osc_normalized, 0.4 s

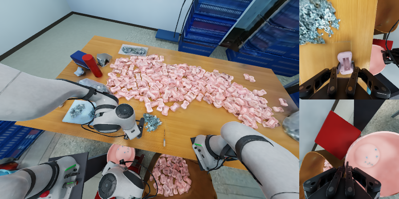R -71 118 -84, -8 -2 -100, 97 21 -9, 7. L 169 69 17, -11 7 -99, -95 29 12, 47. Camera 81 -13 699, 44 -14 -89, -14 -99 8

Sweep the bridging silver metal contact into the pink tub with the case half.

[0.000, 0.000, 0.000, 0.000, 0.000, 0.000, 1.00, -0.206, 0.069, 0.003, -0.012, -0.001, 0.002, -0.04]
